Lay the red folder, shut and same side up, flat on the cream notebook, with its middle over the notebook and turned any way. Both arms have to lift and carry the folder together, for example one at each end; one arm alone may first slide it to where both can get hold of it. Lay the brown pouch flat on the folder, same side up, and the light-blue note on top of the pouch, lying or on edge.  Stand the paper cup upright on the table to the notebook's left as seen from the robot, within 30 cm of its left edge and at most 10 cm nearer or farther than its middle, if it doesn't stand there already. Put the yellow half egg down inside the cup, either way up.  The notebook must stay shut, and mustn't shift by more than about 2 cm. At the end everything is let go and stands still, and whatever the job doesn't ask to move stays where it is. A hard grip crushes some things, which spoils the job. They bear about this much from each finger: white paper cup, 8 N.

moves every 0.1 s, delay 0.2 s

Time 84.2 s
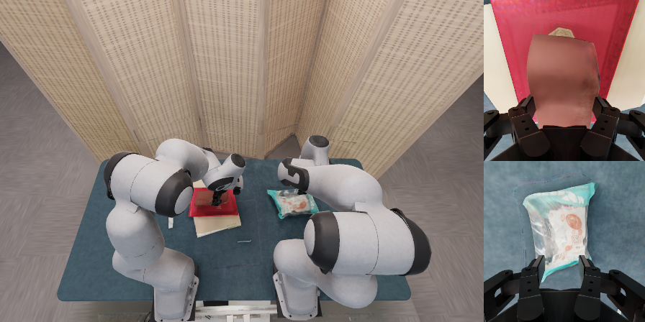C556 R564743382500600500505500400042e556615284 L463772384461592497506500400068e444624322

L501508503
L500509501
L501511502
L501510502
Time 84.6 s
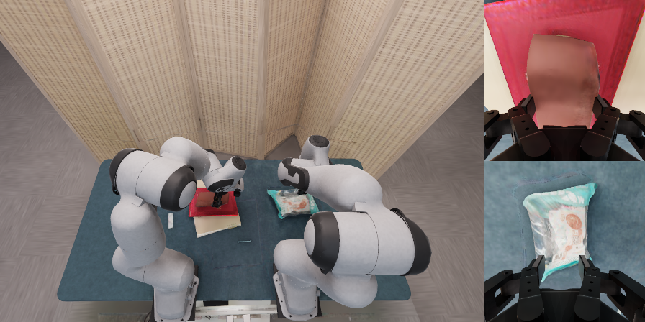C556 R564743382500600500505500400042e556615284 L464776384461592498504500400068e445626326

L501509502
L500507501
L500505501
L500503502
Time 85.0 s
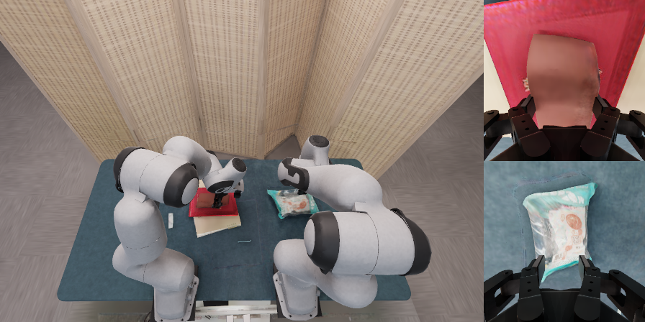C556 R564743382500600500505500400042e556615284 L464779384461592498504500400068e446628329

L501502502
L501502502
L501502501
L500502501
hold
L500501501500501500517
L500501500500501501517
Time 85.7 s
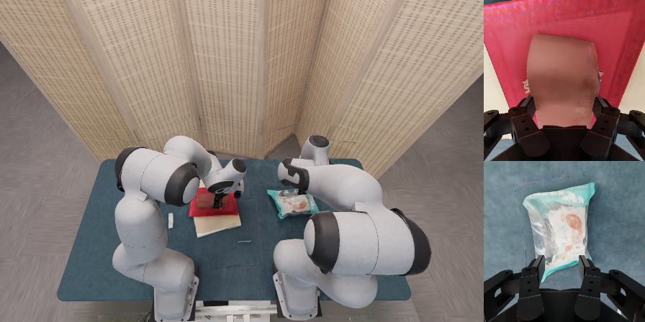C556 R564743382500600500505500400042e556615284 L464780384461592498504500400068e446628329

L500500500500500500517
L500500500500500500512
hold
hold
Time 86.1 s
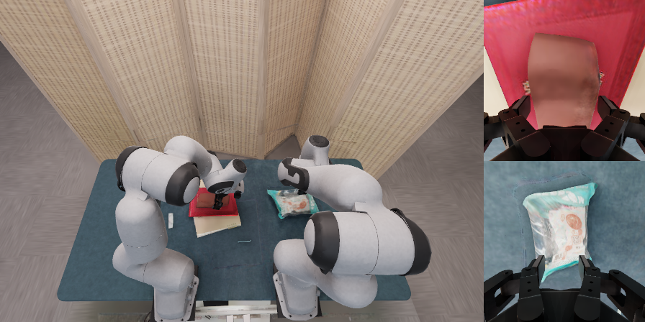C556 R564743382500600500505500400042e556615284 L464780385461592499504500400083e446628330

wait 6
L500496500
L500492500
L500483500
L500477500
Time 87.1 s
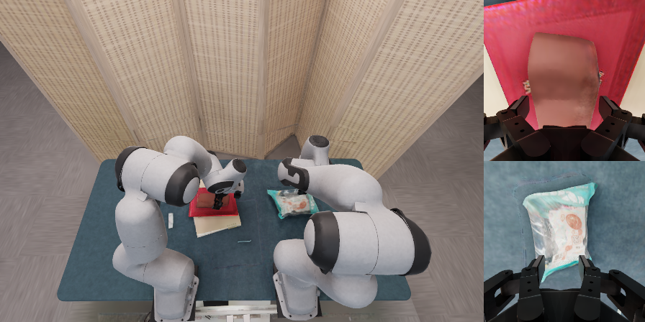C556 R564743382500600500505500400042e556615284 L464779385461592499503500400085e446628328

L500470499
L499468499
L499481499
L500495499
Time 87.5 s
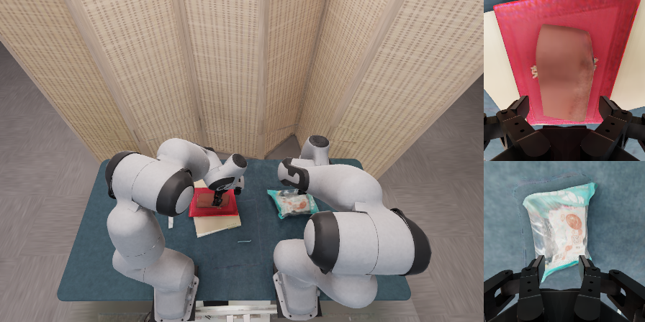C556 R564743382500600500505500400042e556615284 L464769385461592499503500400085e444624321

L500505499
L501503500
hold
hold
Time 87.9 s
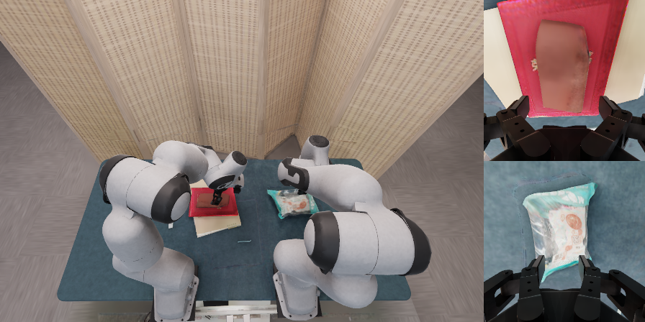C556 R564743382500600500505500400042e556615284 L464766384461592498503500400085e443622317

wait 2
L508497492500499498500
L516495483500499496500
L522493473500500494493
L523494470500500493493
L523495470500499492495
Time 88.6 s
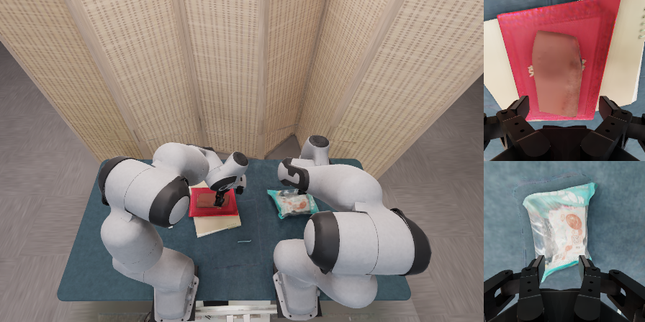C556 R564743382500600500505500400042e556615284 L469765381464593499504500400084e443621314

L515497481500499495500
L515498480500500495500
L519499477500499494500
L526499469500499492500
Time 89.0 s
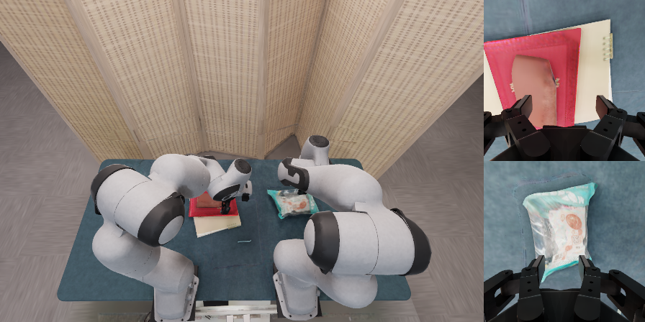C556 R564743382500600500505500400042e556615284 L477763371473596499505501400078e442619306

L517498478500500495500
L517500482500500495500
L520502480499499494500
L528502471499499493500
